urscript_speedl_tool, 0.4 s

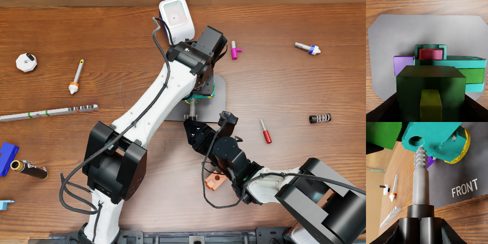R 23 822 259, -58 38 72, 50 86 -6, 31. L 26 776 358, 0 97 25, 100 0 -3, 46. Camera 896, 0 95 31, 100 0 0

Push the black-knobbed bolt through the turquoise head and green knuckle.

speedl(in_tool([0.007, -0.008, 0.004, 0.04, 0.01, -0.05]), a=5) # right
rq_move(255) # right
speedl(in_tool([0.000, 0.000, 0.000, 0.00, 0.00, 0.00]), a=5) # left
rq_move(255) # left
